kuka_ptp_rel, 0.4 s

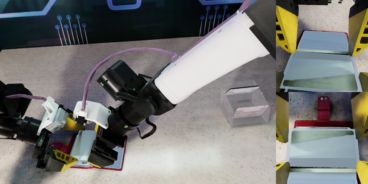R joints 53 110 59 -2 -19 -23, 224 93 33, 7 66 -75, 99 -11 -1, 84. L joints -4 104 39 -25 62 89, 229 141 31, -7 -88 -47, -100 7 0, 95. Camera -125 -4 495, 75 -3 -66, -7 -100 -4

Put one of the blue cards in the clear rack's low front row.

R: PTP_REL {A1 -0.05, A2 0.14, A3 0.42, A4 -0.57, A5 -0.27, A6 -0.38}
R: GRIP(80.0)
L: PTP_REL {A1 0.04, A2 -0.07, A3 -0.07, A4 -0.03, A5 0.00, A6 0.21}
L: GRIP(95.8)
